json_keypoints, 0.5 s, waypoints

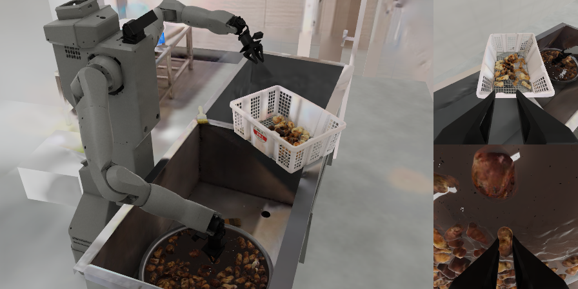R 553 -320 -267, -2 0 -100, 24 97 -1, 20. L 511 447 313, 66 -43 -61, -55 -84 -1, 39. Camera 968 -1457 1149, -28 78 -56, 94 34 0
{"right": {"points": [555.0, -319.6, -147.0, 548.3, -339.5, -266.8, 558.1, -300.7, -267.1]}, "left": {"points": [431.4, 499.0, 386.7, 494.9, 422.6, 313.2, 527.4, 472.1, 313.7]}}

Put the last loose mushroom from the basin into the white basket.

{"right": {"points": [554.6, -270.7, -17.0, 559.5, -275.9, -138.2, 568.6, -240.4, -133.7]}, "left": {"points": [431.3, 498.9, 386.6, 494.7, 422.2, 313.1, 527.6, 472.4, 313.6]}}
